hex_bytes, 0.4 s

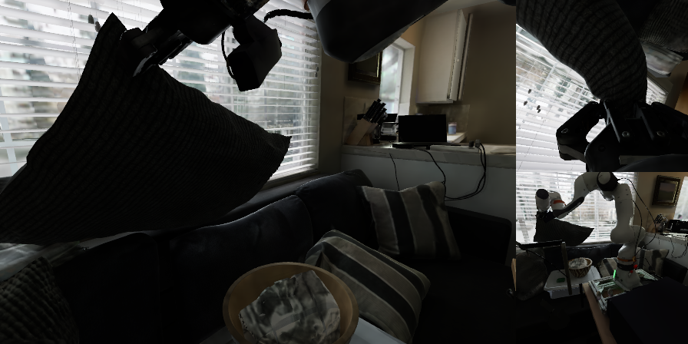R -166 -67 363, -78 42 46, -28 41 -87, 29. Camera 376, 0 20 98, 100 2 0

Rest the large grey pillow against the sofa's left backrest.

8B2A3785586773675EFFF
